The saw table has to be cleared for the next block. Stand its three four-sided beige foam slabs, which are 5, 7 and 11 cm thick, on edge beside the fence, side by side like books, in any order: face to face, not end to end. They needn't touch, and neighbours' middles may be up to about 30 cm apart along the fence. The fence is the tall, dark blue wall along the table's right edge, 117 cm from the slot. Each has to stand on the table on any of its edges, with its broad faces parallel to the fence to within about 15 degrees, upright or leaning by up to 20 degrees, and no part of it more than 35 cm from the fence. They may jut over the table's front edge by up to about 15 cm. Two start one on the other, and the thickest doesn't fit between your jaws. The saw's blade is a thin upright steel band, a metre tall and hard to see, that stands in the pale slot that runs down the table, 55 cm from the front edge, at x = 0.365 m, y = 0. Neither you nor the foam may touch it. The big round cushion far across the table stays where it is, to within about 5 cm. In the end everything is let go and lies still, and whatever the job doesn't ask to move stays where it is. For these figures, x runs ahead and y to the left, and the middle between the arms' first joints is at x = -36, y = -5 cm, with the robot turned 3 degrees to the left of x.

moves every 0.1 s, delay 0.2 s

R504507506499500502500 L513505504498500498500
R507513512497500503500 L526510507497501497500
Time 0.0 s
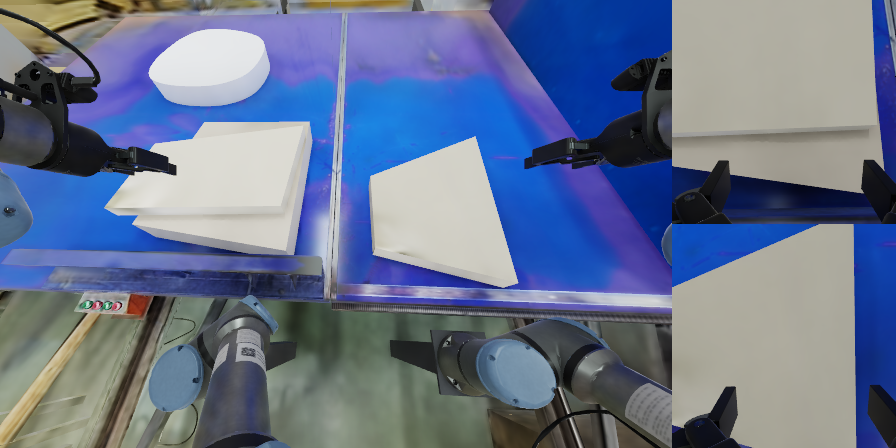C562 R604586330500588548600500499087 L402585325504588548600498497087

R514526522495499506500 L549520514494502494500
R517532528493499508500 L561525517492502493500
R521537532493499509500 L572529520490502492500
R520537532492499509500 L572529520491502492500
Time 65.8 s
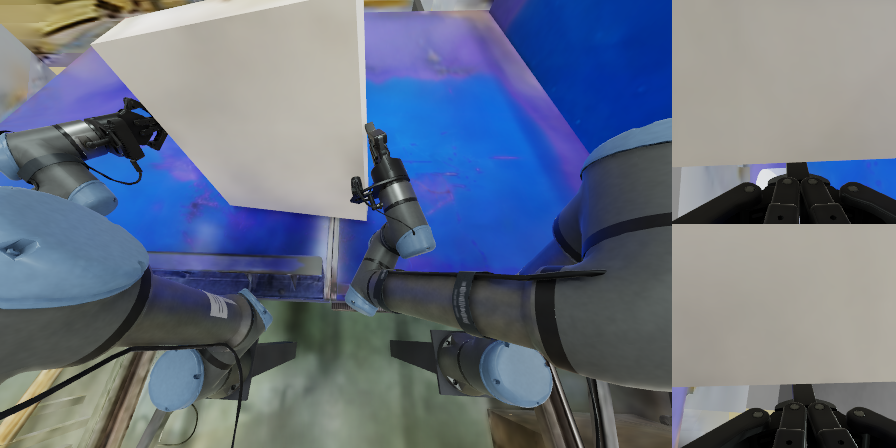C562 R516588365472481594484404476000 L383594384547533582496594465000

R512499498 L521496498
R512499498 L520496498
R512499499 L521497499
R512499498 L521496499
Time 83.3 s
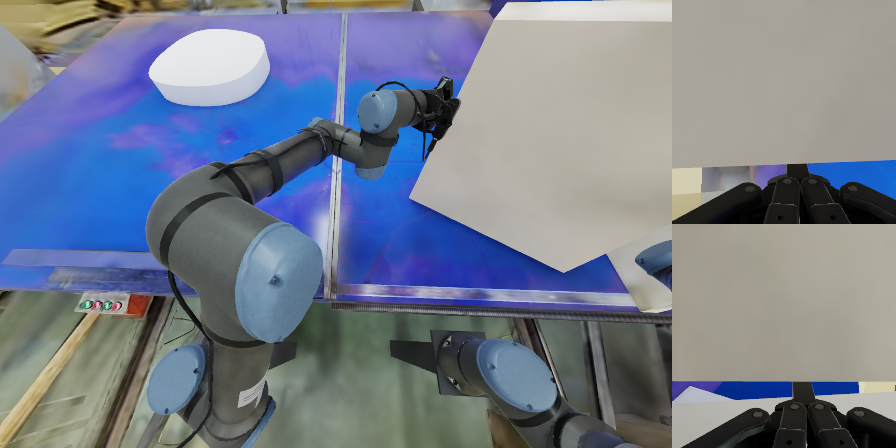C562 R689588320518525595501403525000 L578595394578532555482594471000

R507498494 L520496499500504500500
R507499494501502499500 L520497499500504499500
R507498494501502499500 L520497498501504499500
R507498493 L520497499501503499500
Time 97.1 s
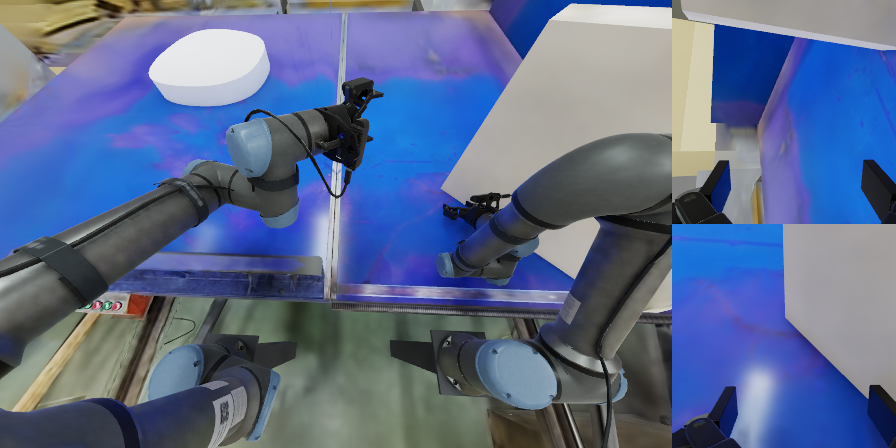C562 R612683370488559580599500515087 L520579361571529564487595471087

R507499509500503500500
R500500500500500500500
R500500500
R493502488
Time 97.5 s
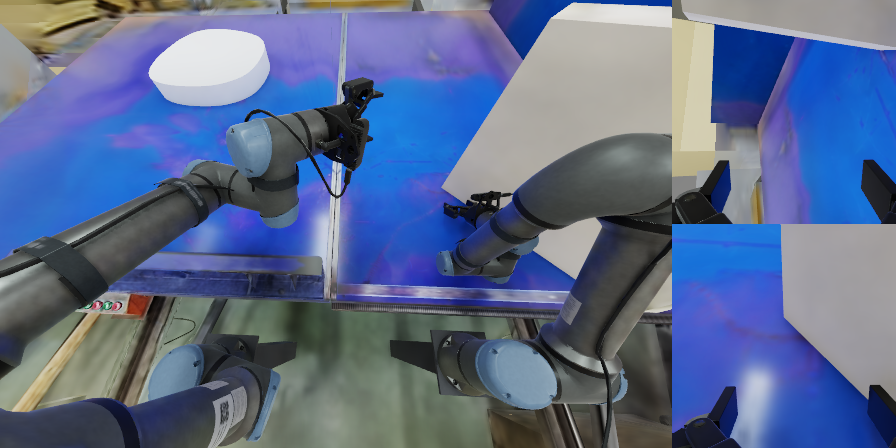C562 R614682372490559580599500513087 L520579361571529564487595471087

R495501494
R498501496
hold
hold
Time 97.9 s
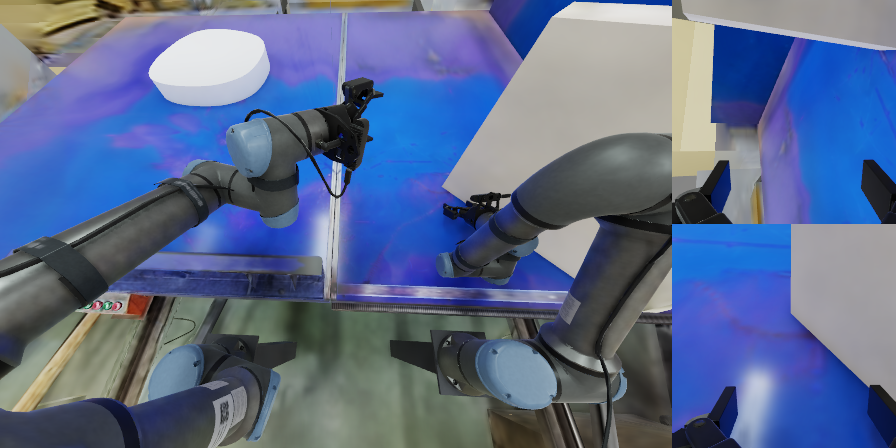C562 R612682370489559580599500514087 L520579361571529564487595471087

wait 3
R500501498500497501500
R500501495500495501500
R501501490501490502500
R501501487501486502500
R502502485501484503500
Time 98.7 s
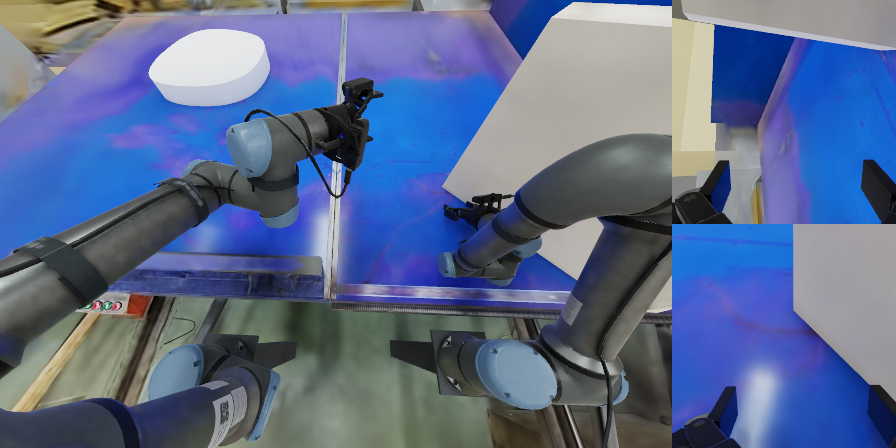C562 R612683369485559580598501518087 L520579361571529564487595471087

R502501486501485503500
R503501492501490502500
R504500497501494501500
R503500502
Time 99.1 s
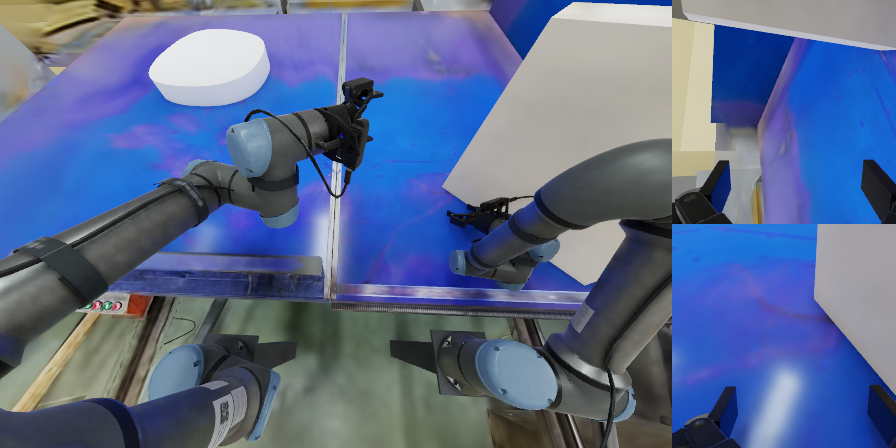C562 R613683364469557576593504535087 L520579361571529564487595471087

R503500502
R502500503
R503500503
R502499503
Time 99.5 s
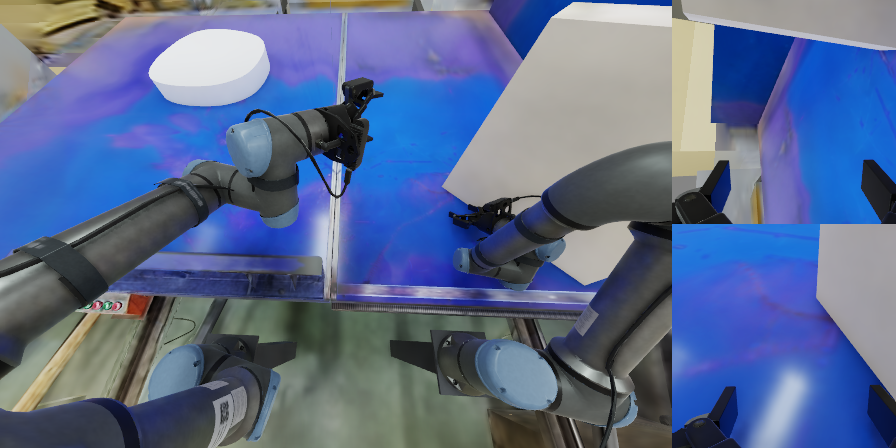C562 R614683364466556575592504539087 L520579361571529564487595471087

R502499503500501500500
R502499503
R502498504
R502498504500501500500
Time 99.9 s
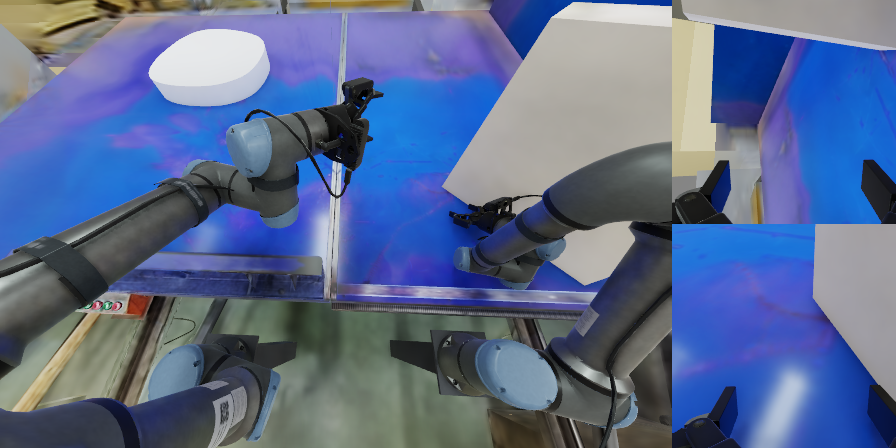C562 R615684365466557575592504538087 L520579361571529564487595471087

R502498504
R503498504
R503499504
R503499504501501500500
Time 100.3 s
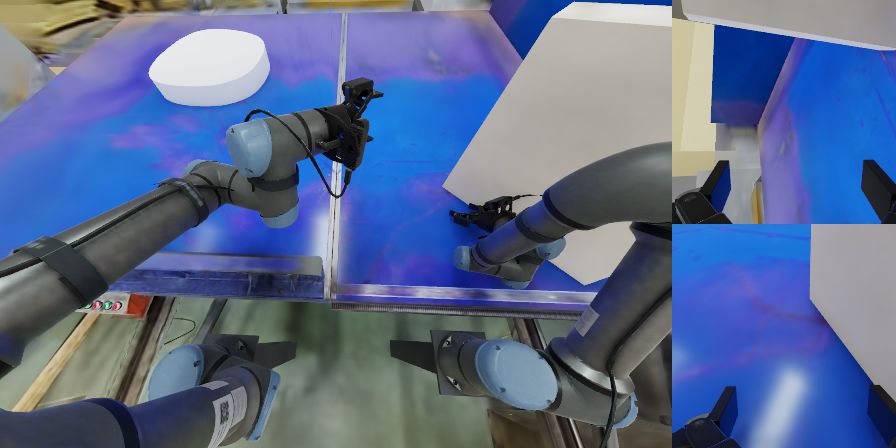C562 R615684366467557575593505537087 L520579361571529564487595471087

R503499504
R503499504
R503499504500501500500
R503499503
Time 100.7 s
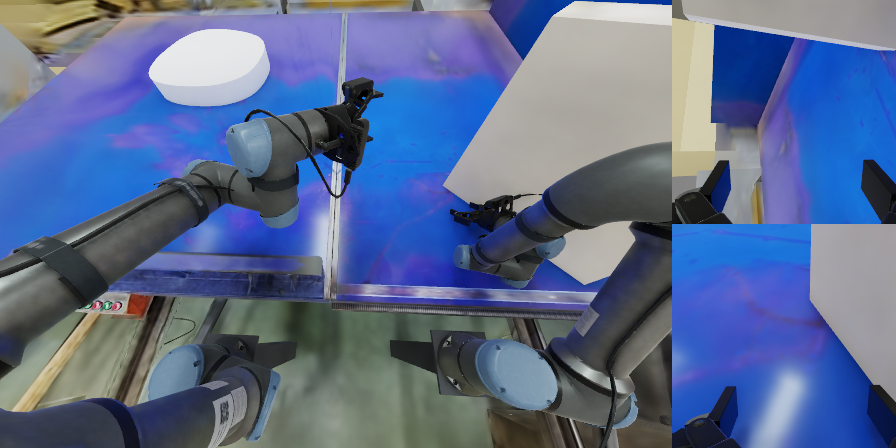C562 R616683367467556576593504537087 L520579361571529564487595471087

R503499503
R503499504500502500500
R503499504
R503499504
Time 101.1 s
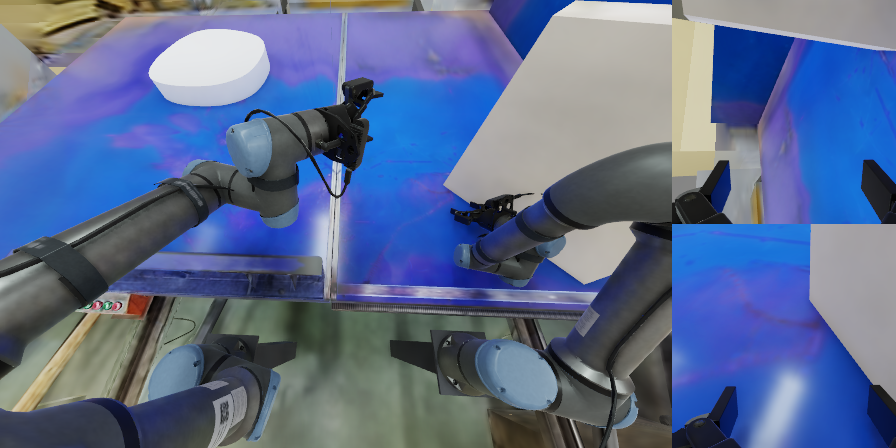C562 R617683367468556576593505536087 L520579361571529564487595471087

R503499504
R504499505
R504499505500501499500
R500500500500500500500
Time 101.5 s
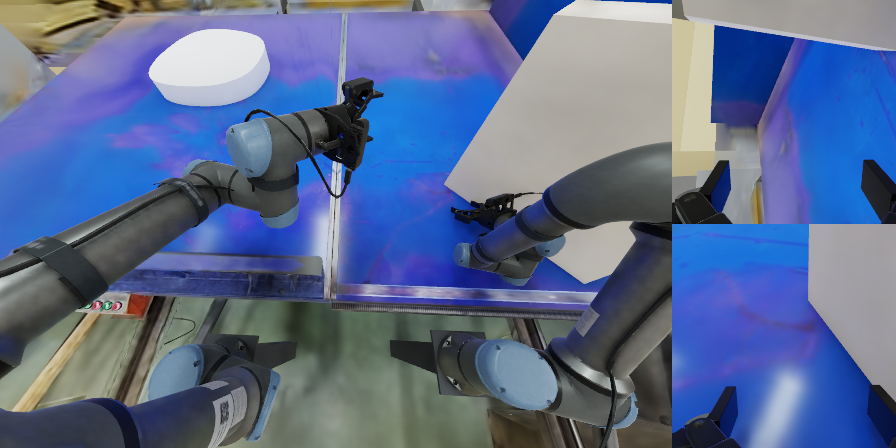C562 R617683368469556577594505535087 L520579361571529564487595471087

R500500500
R497501495
hold
hold
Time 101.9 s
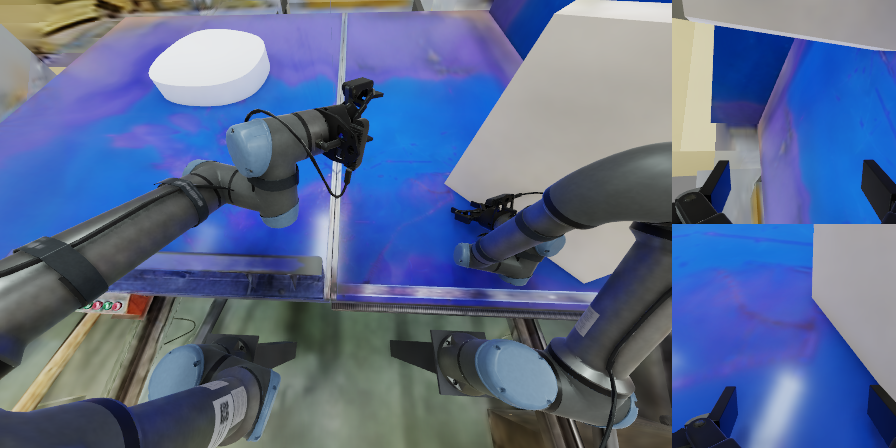C562 R617683368469556576594505535087 L520579361571529564487595471087

hold
R498500502
R497500504
R493500509
R491500512
R490500513500499500500
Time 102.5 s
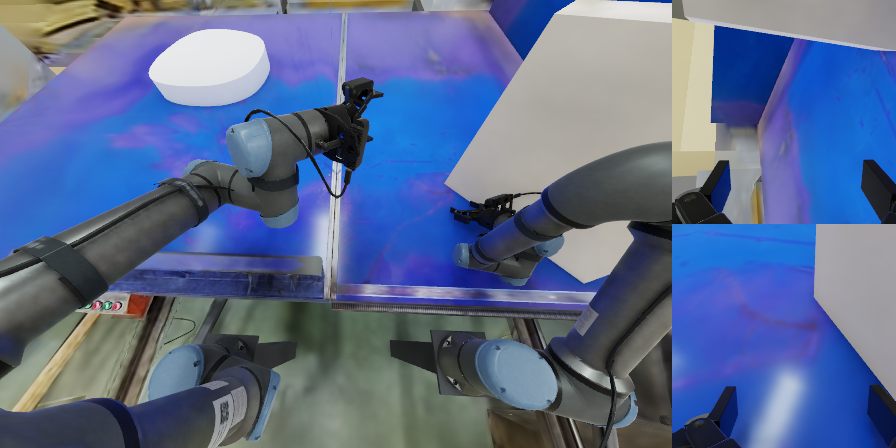C562 R617684369469556576594505535087 L520579361571529564487595471087

R491500512
R495500509
R498499507
R502499504
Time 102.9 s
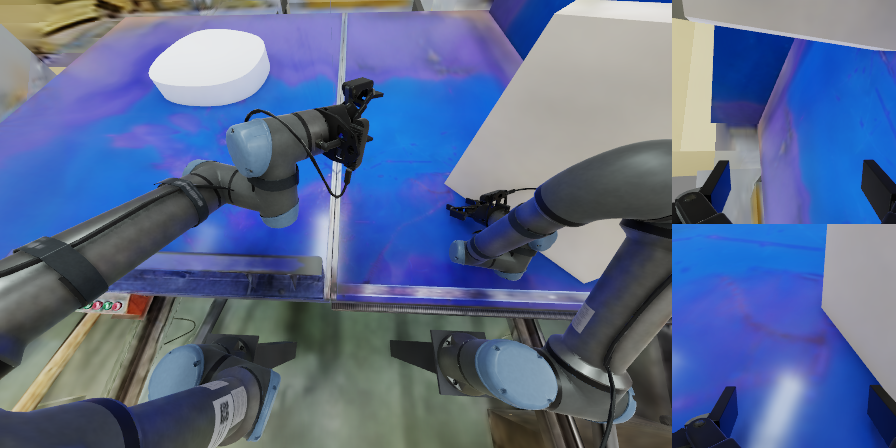C562 R614684373468556576593505535087 L520579361571529564487595471087

R503498504
R503497503
R503496504
R503496504501501499500
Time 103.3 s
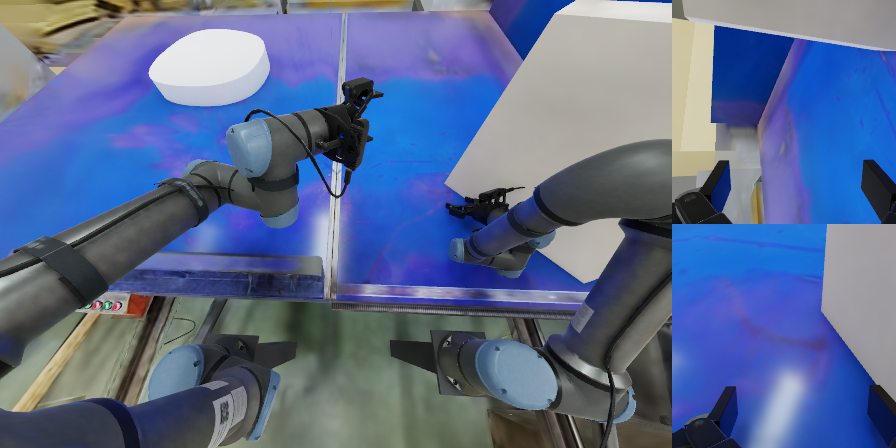C562 R614684374468557576593505535087 L520579361571529564487595471087

R503496505
R503496504
R502497504
R503496504500501500500
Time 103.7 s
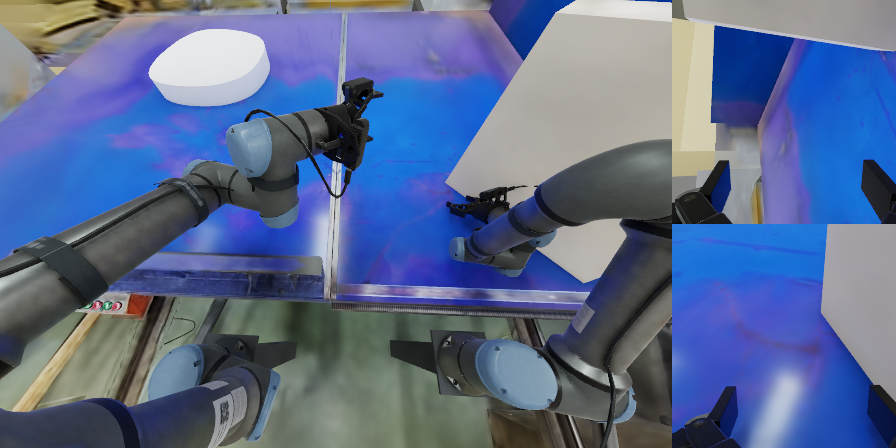C562 R615683375469557576594504535087 L520579361571529564487595471087

R503496505
R503496504
R503497505501501500500
R503497504
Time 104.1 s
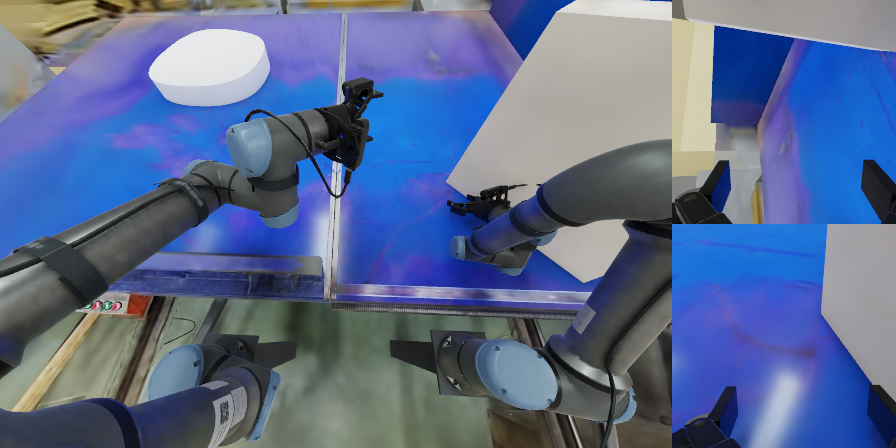C562 R615683376470557576594504534087 L520579361571529564487595471087

R503497505
R503498504500501500500
R504498504
R504498504500502500500
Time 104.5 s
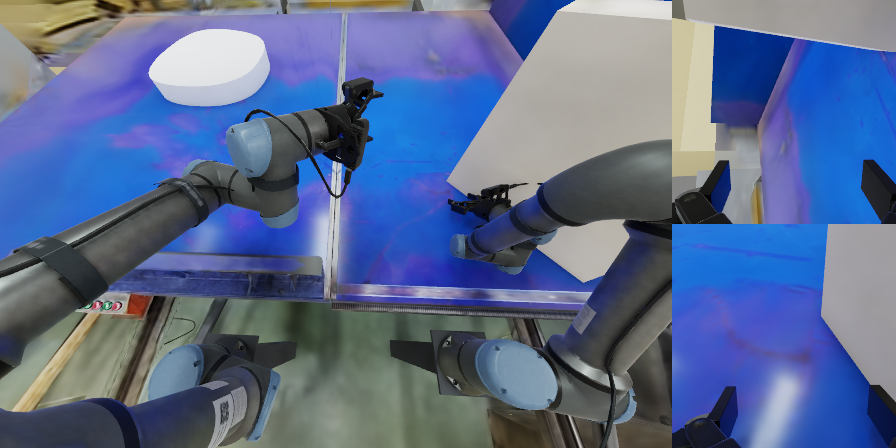C562 R616682377470556577594504533087 L520579361571529564487595471087

R504498504
R504498505
R504498505
R503498504501501500500
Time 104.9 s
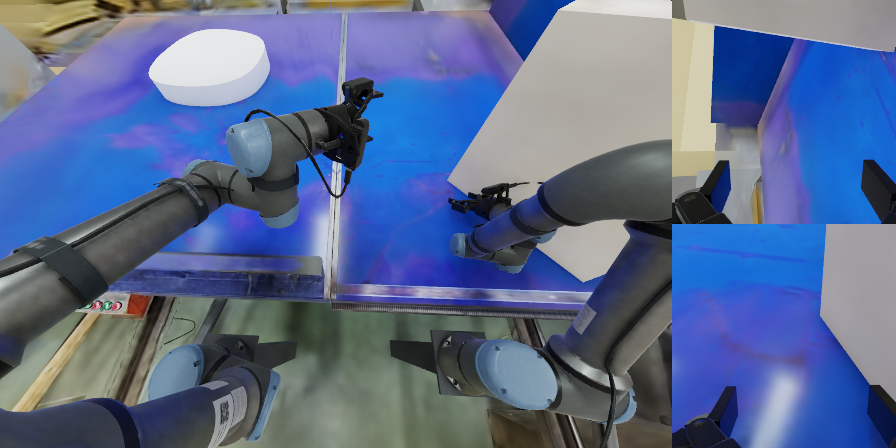C562 R617682378471557577595505532087 L520579361571529564487595471087

R503498504
R503498504500502500500
R503499504
R504499504
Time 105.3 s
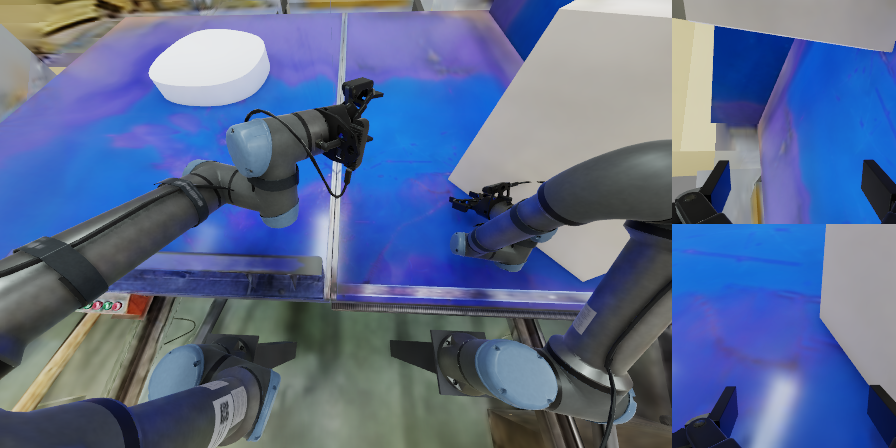C562 R618681380472556578595504531087 L520579361571529564487595471087

R504499504500501500500
R504499504
R504499504501502500500
R504499505
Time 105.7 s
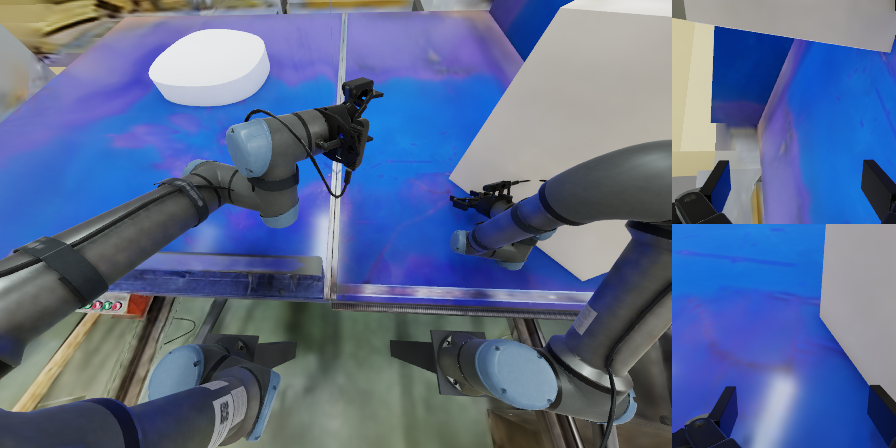C562 R619681381473557578595505530087 L520579361571529564487595471087

R504499504
R504500504
R504500504500501500500
R504500504
